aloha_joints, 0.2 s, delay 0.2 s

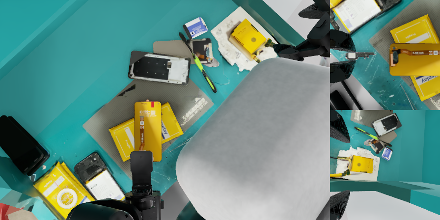R joints 37 -8 -20 -148 23 66 55, 265 -329 194, 53 18 -83, 29 -96 -2, 92. L joints 13 40 -38 -121 61 66 44, 138 143 15, 14 -9 -99, -55 -84 0, 16. Camera 136 86 1154, 13 -9 -99, -56 -83 0
[0.225, 0.694, -0.665, -2.120, 1.064, 1.154, 0.770, 0.17, 0.642, -0.142, -0.349, -2.592, 0.408, 1.160, 0.961, 1.00]

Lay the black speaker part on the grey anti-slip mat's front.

[0.233, 0.699, -0.648, -2.149, 1.101, 1.173, 0.804, 0.65, 0.554, -0.114, -0.150, -2.588, 0.506, 1.346, 0.826, 0.63]
